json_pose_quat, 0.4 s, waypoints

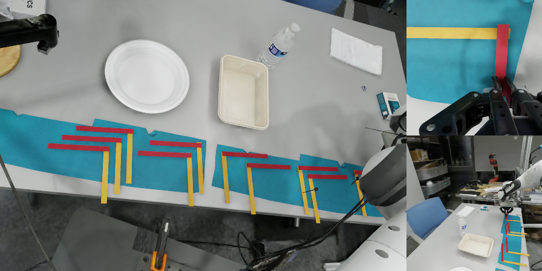R 595 -466 25, -2 -2 -100, 94 35 -3, 11. Camera 53 246 865, 45 -17 -88, 27 -91 31
{"arm": {"position": [0.595, -0.466, 0.025], "rotation": [0.005, -0.570, -0.822, 0.015], "gripper": 0.011}}

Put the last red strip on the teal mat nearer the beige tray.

{"arm": {"position": [0.599, -0.469, 0.016], "rotation": [0.001, -0.578, -0.816, 0.000], "gripper": 0.000}}
